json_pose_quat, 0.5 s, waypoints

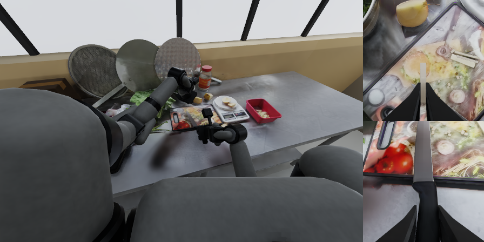R 451 -41 43, 63 31 -71, 28 -95 -16, 25. L 629 5 103, 43 -31 -85, -58 -82 0, 6. Base. Camera 64 60 523, 69 0 -72, -1 -100 0
{"right": {"position": [0.451, -0.041, 0.043], "rotation": [0.129, -0.919, -0.102, -0.357], "gripper": 0.025}, "left": {"position": [0.629, 0.005, 0.103], "rotation": [0.084, 0.916, -0.291, 0.262], "gripper": 0.006}, "base": [0.000, 0.000, 0.000]}

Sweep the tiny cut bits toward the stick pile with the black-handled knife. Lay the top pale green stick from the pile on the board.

{"right": {"position": [0.449, -0.025, 0.042], "rotation": [0.117, -0.920, -0.079, -0.365], "gripper": 0.000}, "left": {"rotation": [0.084, 0.917, -0.291, 0.261], "gripper": 0.004}}
